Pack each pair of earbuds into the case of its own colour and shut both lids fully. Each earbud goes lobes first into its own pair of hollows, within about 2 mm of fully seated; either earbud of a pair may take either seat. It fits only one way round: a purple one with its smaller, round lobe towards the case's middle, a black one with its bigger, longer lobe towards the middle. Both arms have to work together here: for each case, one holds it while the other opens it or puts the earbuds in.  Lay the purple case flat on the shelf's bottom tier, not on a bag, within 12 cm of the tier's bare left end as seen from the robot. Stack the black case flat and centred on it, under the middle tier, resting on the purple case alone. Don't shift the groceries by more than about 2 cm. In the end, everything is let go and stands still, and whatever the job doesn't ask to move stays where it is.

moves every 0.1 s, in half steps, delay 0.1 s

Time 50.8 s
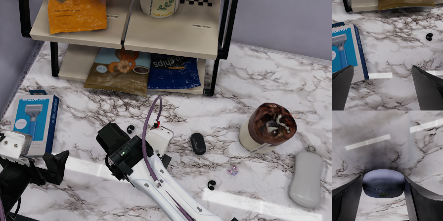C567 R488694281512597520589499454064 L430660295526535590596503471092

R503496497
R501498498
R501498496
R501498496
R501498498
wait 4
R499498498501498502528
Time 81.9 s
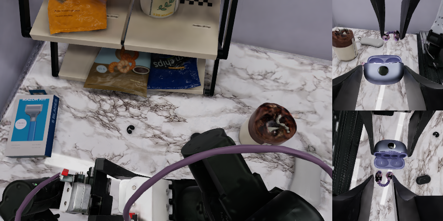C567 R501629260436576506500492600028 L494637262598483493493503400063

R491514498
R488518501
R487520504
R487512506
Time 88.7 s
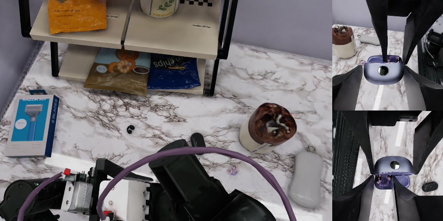C567 R493638260438578506503494600028 L494638262598484494494501400063

R492498502501500502505 L501492502
R492498502 L500492500
R493498496497498503495 L501492504
R493498498 L501492502
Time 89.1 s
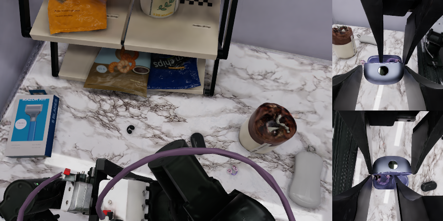C567 R493638260438578507503493600034 L494638262598484493493501400063

R493498498 L501492502
R493498498 L501492502
R493498498 L501492502
R493498498 L501492502
R493498498 L501492502
R493498498 L501492502
R493498498 L501492502
R493498498 L501492502
R493498498 L501494502
R493498498 L501492502
R498496499 L501492502
R501492498 L501494502
R503488497 L501492502
R508486498 L501492502
R512482497 L501492502
R515478496 L501492502
R519474495 L501494502
R521472492
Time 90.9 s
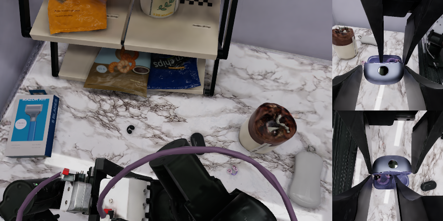C567 R493637261438578508504493600033 L494638262598483494494502400063

R524470489
R528470488 L501506498
R551462488 L501510498497502505490
R575454487 L501514498496502507490
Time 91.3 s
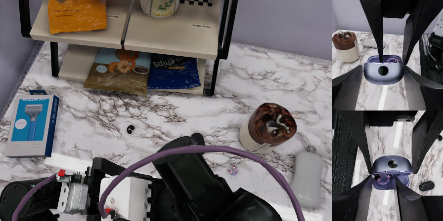C567 R494635261436576508503493600033 L494635263598480494495505400063

R593478497496510501500 L501518496496504507490
R596504502495518504500 L501520496494504508490
R594528500493524506500 L501522496494504508490
R583536508496526509525 L501520496496504507490
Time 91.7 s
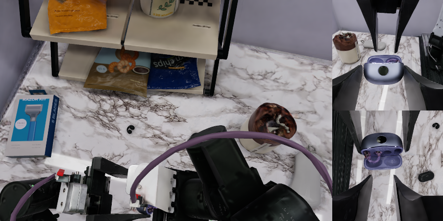C567 R504636264437577510510495599033 L494635263598480494495505400063

R572536521501528512525 L501516496495502505490
R568536526504530513519 L501512498
R547514518505522511500 L499508498
R546512522506524513500 L499506498
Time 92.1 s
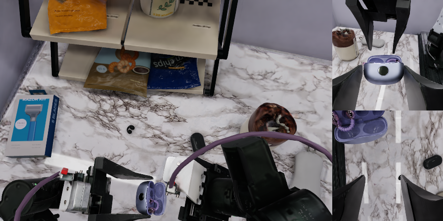C567 R516647267437576517525498597058 L494637263598482494495502400063

R546514524508526514500
R562530526504532515500
R569538530504536513500
R564534536506534515500
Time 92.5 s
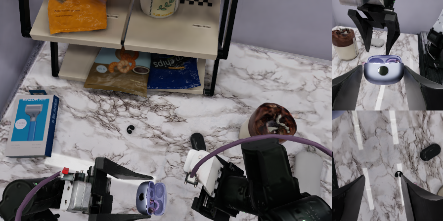C567 R523654271437573527537498593058 L494637262598483494495502400063

R560532537508534514500
R563532538508534514500
R563530540510536514500
R563530540510536514500
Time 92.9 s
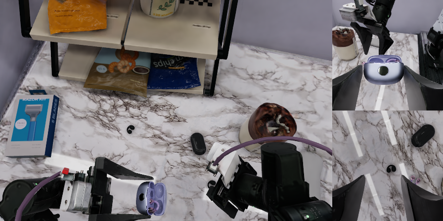C567 R533665275440570538553500585058 L494637262598483494494502400063

R561534541512536513500
R562538543512534513500
R560540541510532512500
R547526534507526510500
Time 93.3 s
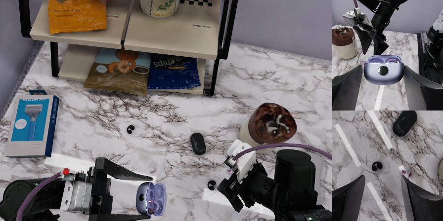C567 R543675280445566551568501573058 L494638262598483494494502400063

R538522531507520509500
R532516526508518506500
R533518522505516505500
R533520514504516505500
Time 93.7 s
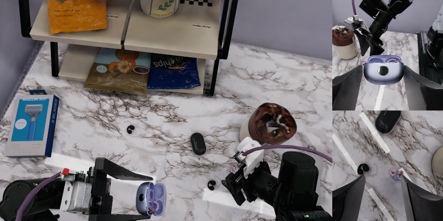C567 R546680284447563557574501568058 L494637262598483494494502400063

R530514512503514503500
R528510511503512503500
R526508511501512502500
R527510509501512502500
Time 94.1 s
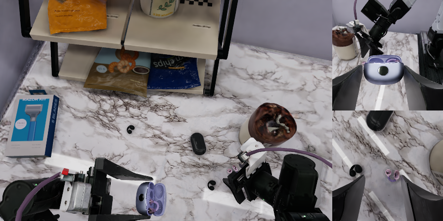C567 R548683285448561560576501564058 L494637262598483494494502400063

R527512507499512502500
R528512504498512501500
R526508503498510501500
R523502502498508501500
